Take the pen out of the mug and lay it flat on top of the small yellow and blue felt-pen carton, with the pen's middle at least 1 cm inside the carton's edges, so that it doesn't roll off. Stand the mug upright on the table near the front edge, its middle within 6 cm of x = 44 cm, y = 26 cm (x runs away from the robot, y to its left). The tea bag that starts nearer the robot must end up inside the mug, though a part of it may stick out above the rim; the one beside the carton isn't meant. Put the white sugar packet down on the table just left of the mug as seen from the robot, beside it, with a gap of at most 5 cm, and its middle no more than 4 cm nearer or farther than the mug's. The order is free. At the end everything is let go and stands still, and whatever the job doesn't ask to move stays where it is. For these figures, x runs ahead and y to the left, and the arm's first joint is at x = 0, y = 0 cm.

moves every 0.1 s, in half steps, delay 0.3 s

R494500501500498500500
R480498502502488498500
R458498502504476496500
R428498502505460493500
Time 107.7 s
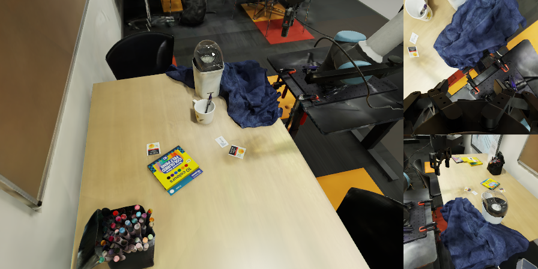C551 R577613470504600501545498589085

R397502499507444489500
R367510494509428487500
R340522487510414483500
R315540477510402481500
R297560465510394477500
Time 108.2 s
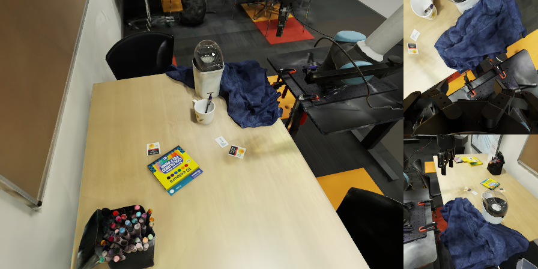C551 R567613470506600504528495596085

R286584452511388475500
R282608439511384473500
R285630424511384471500
R338608437508410477500
R350622429507414475500
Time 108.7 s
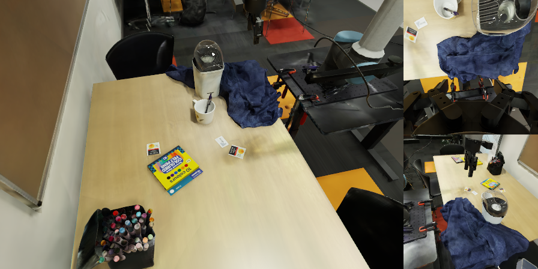C551 R541619467512598513481489598085

R361632424507416475500
R365648418507414473500
R374654415507416473500
R391648419505424475500
R414630429506438479500
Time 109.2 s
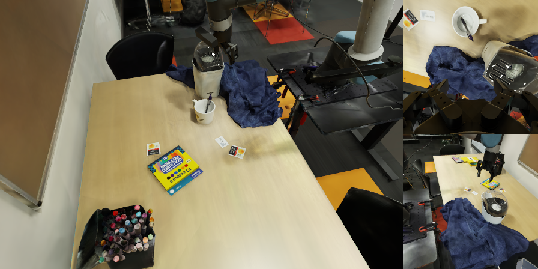C551 R515636457515596524434491575085

R440600446504454483500
R464568464503470490500
R482540478501482494500
R491522487502490496500
R497512492
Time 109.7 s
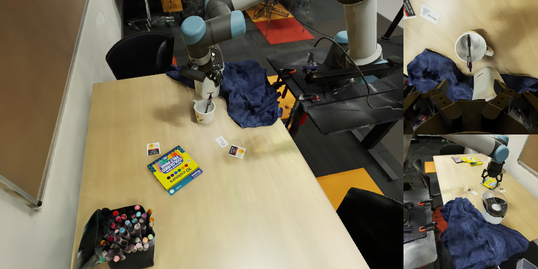C551 R498657445515593533411499545085

R500508496
R502506498
R502506498
R502504500
hold
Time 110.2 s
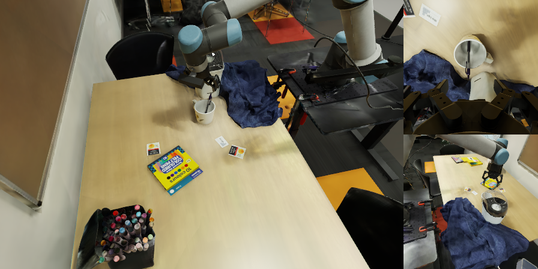C551 R497659444515593534409500541085

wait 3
R505526513
R520584538498504500500
R539640564
R546652574
R541624560
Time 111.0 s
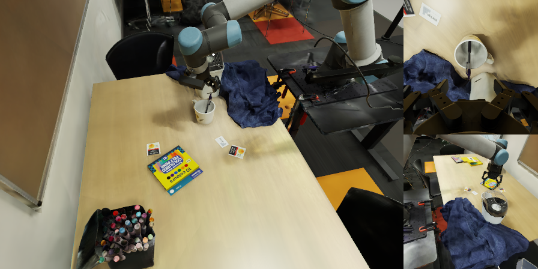C551 R498661444516593535409500541085

R529582543
R517546526
R510524515
R505512510
R503506506
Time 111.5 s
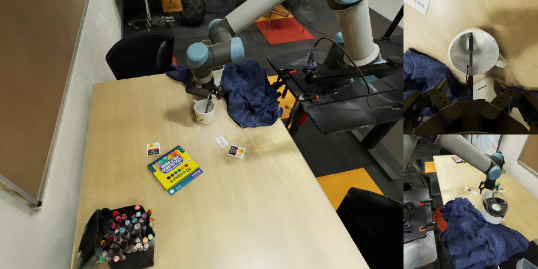C551 R503678452516593534409500542085

R500504504
hold
hold
hold
R500498500500502500460
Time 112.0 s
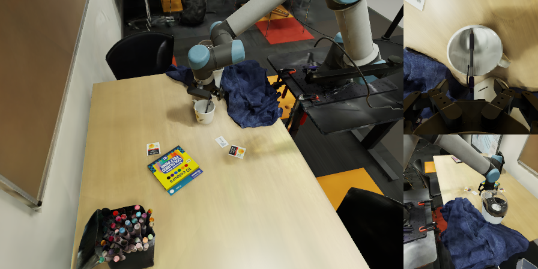C551 R504680453516593534409500542085

R500496500500502500460
R500496498500502500460
R500496498
R498496498500500500460
R498496498500500500460
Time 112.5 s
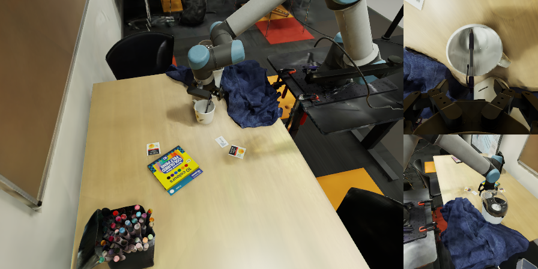C551 R504681453516593534410501543079

R498496498500500500460
R500496498500500500460
R500498498500500500464
R500500500500500500478
R500500500500500502486
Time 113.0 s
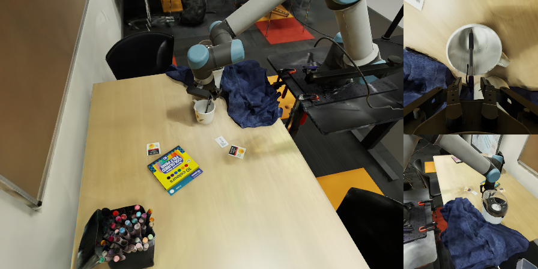C551 R504680453517593533410501543029

R500500500500500502486
R498466498500500502486
R496392498
R498318500
R502298500
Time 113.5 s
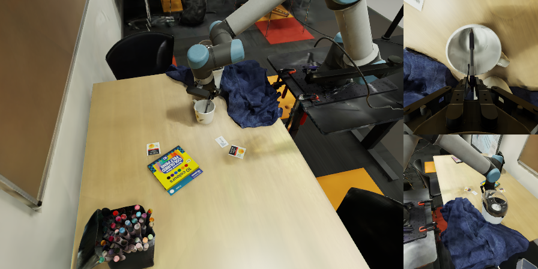C551 R503680453516593533410500543014

R504336500
R506388501
R504436500
R502466500
R500482500
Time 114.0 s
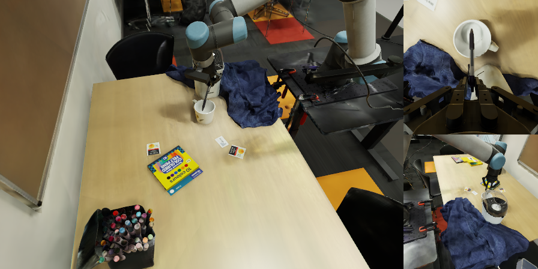C551 R503659453516593533410500543014

R500490500
R500494500
hold
hold
hold
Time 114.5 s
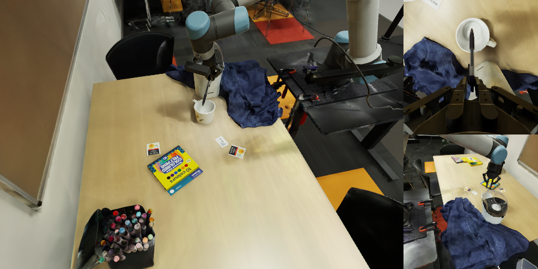C551 R504653453516593533410500543014

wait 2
R495508494
R481522476499506508490
R460544450496516521490
R437572416491528533490
R417598380487538546490
R401618348480548554490
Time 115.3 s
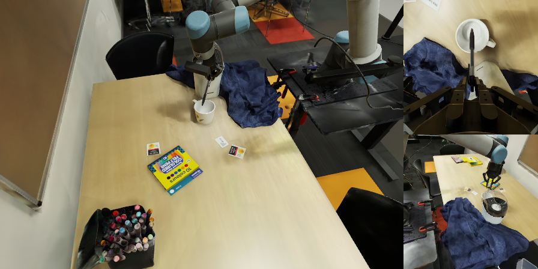C551 R503653452515593533410499544014

R396634318472556561490
R398644294465562564490
R424614335469548550490
R433614324463550550490
R444614315457552549490
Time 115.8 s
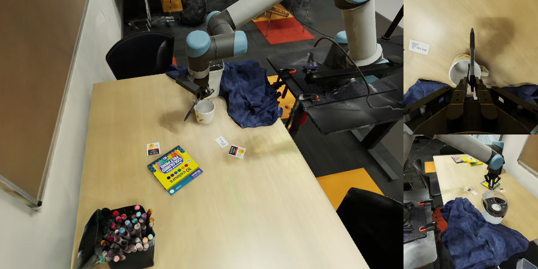C551 R489669431495597524426481564014

R453616300451554547490
R464616293445554546490
R479608299442550540490
R491594320445544534490
R500578351453536527490
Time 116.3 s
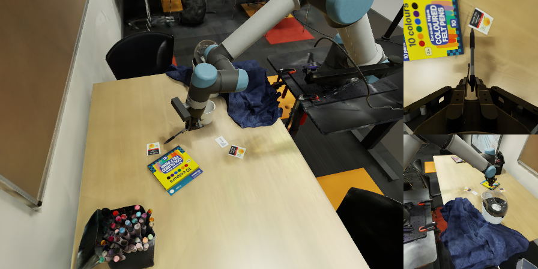C551 R480684406475596509450479584014

R505558391464526518490
R507540429475516511490
R506526459487510505490
R504518479492504503490
R503514490
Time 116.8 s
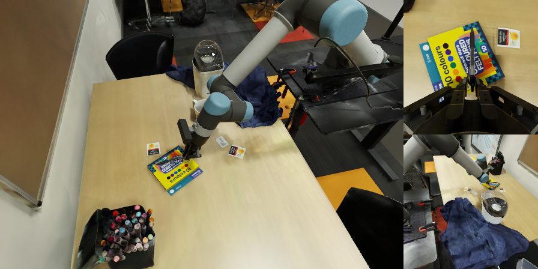C551 R477696381459591492472496596014

R502510496
R502510498
R502510500
R502508500
R502504502
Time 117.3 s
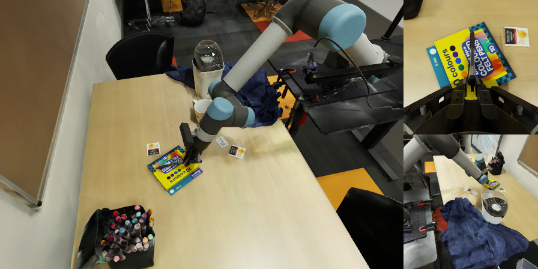C551 R478698377456589489474500597014

hold
hold
hold
hold
hold
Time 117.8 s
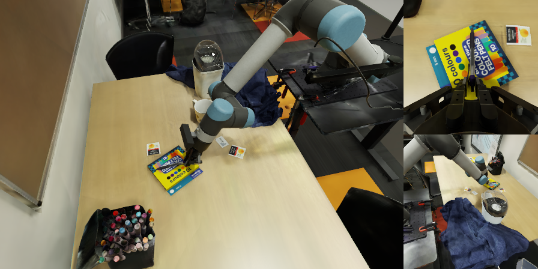C551 R478699377457589488474500597014

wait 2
R498496500500500500526
R498496500500500500526
R498496500500500500526
R498496500500500500526
R498484500500500500540
R498472500500500500528
R498462500500500500524
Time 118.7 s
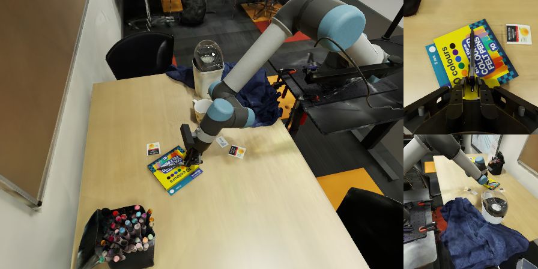C551 R478699377457590489474500597028

R498456500500500500524
R498454500500500500513
R498464500
R500476500
R500486500
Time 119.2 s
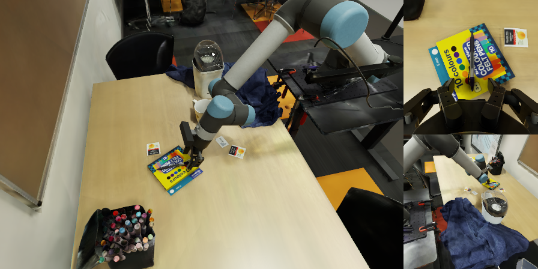C551 R478695377457590489474500597063

R500494500
hold
hold
hold
hold
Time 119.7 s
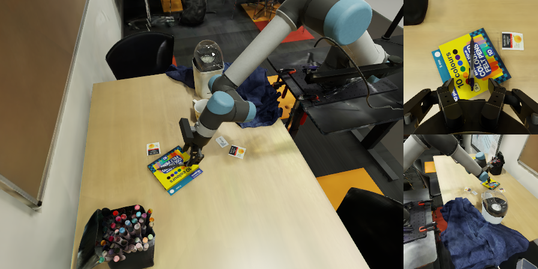C551 R478691377457590489474500597064

R509504505500504496500
R534514517497514488500
R572526535495528474500
R616538554492544461500
R659546574493560450500
R692550588494572442500
R711548594498578440500
R713542594502578441500
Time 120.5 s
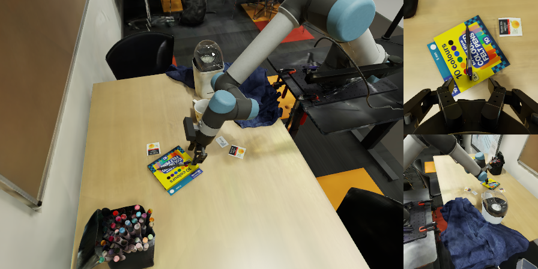C551 R485694380464593491484504599064

R696534586504570447500
R656524568504554459500
R605516545503536474500
R563508527502522484500
R534504515501512492500
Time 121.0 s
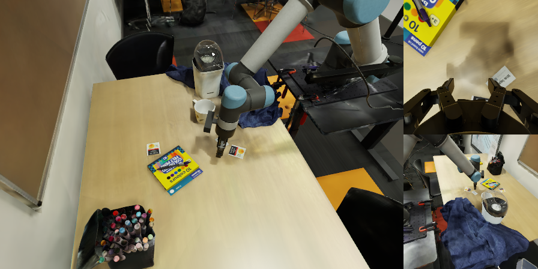C551 R515701394491600498523504597064

R517502508502506496500
R508502503
R504502502
hold
hold
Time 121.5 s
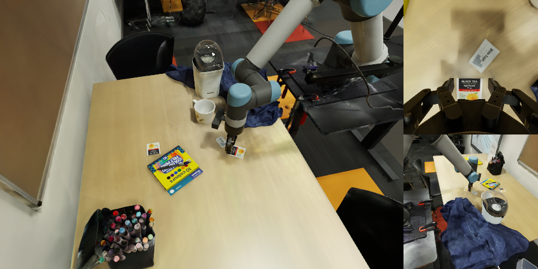C551 R525702398500600500535500594064

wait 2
R496508496
R491516493500502500500
R491524493
R491530493
R493526495
R495520494
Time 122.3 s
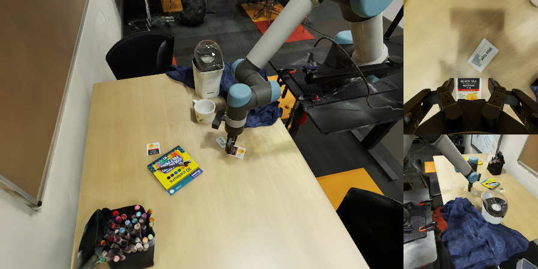C551 R525702398500600500536500593064

R498512496500500500495
R498506496500500500495
R498504496500500500492
R500500496500498500492
R500498498500498500493
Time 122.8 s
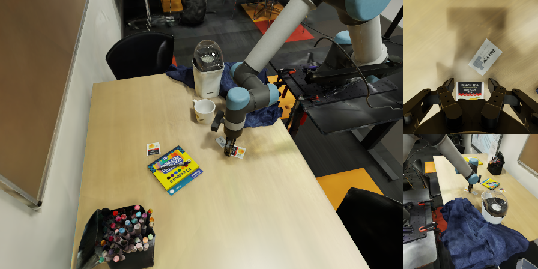C551 R524706398500600500536500593064

R500498500500500500494
R502494502500500500490
R504494502500500500491
R506476503500500500460
R506466503500500500460
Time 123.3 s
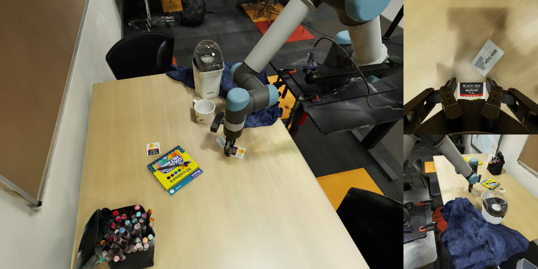C551 R524706397500600500536500593054

R507456505500500500460
R506448503500500500460
R506446503500500500460
R504444504
R504444504
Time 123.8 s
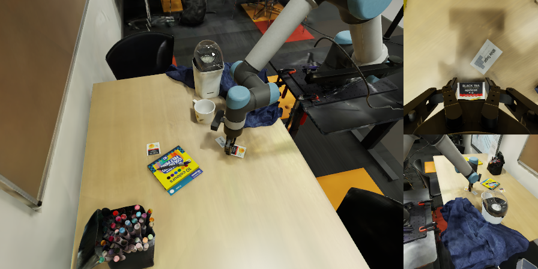C551 R524702397500600500536500593051

R504454504
R502466502
R502476502
R500484502
R500486502
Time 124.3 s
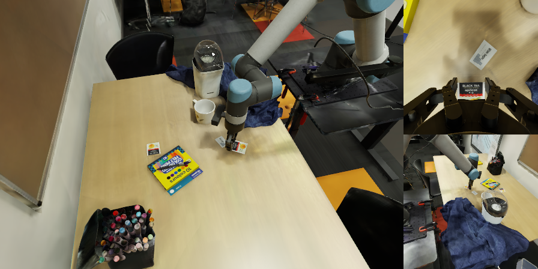C551 R525696397500600500536500593051

R500488502
R500490502
R500494502
hold
hold
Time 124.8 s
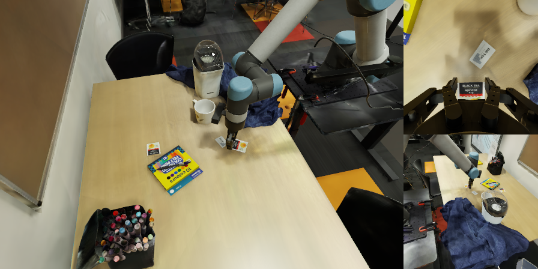C551 R525694397500600500536500593051

hold
R502504502
hold
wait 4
R494500505502502500490
R486498520508508503490
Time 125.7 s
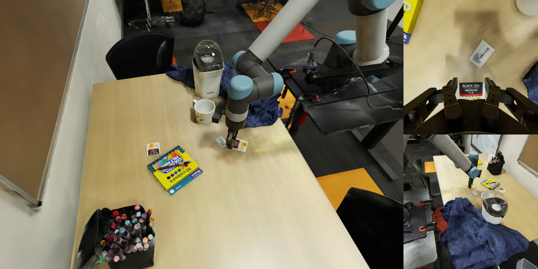C551 R525693397500600500536500593051

R474492541519516510490
R457482569532526517490
R442470595543536526490
R428452618554544534490
R418432635561552544490
R411408646566556553490
R407386649567558561490
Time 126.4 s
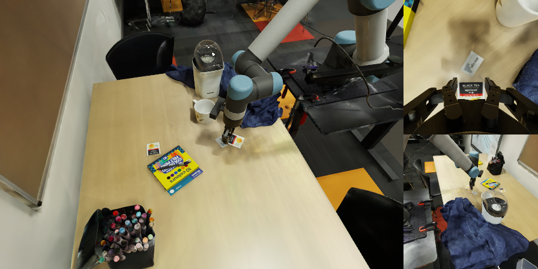C551 R520691407493599515547490588051

R409366644565558567490
R414350634564554572490
R422342619560548572490
R432342602554542571490
R444350582547534565490
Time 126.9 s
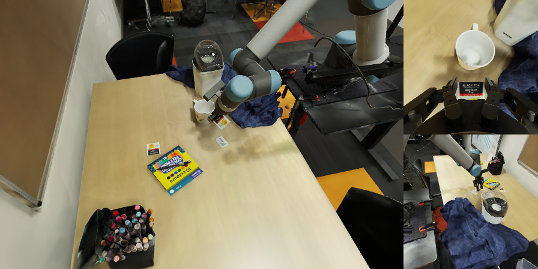C551 R508679427478585548572481567051

R456370561538526556490
R470400539527518543490
R480430522517512528490
R489456509510506517490
R494474501505502510490
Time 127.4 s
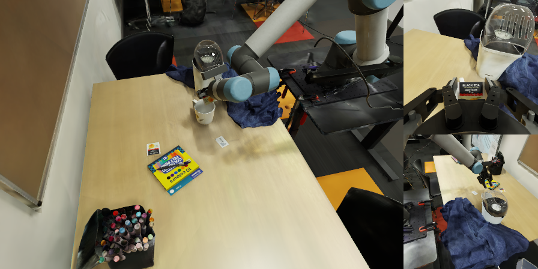C551 R498658443466558574589493545051

R498484496
R499488494
R499490494
R499492494
R500494496
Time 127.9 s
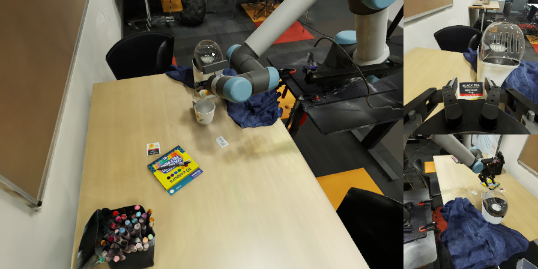C551 R496652446464550579591499542051

R500498498
hold
hold
hold
hold
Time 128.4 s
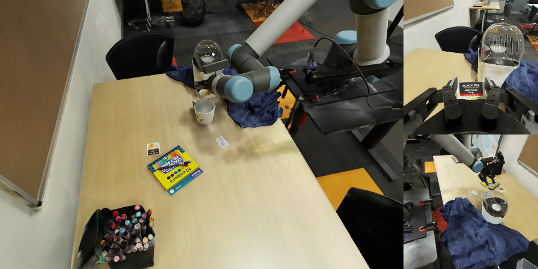C551 R496651445463550579591500542051

R496542498
R494628499
R498712500
R502734502
R506692503
R509632505
R509578505
R506542503
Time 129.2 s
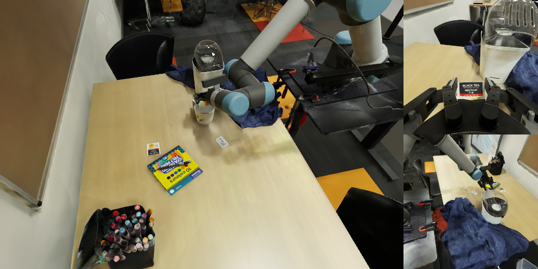C551 R495669444463550579591501542051

R504524504
R504516504
R504512502
R502508502
hold
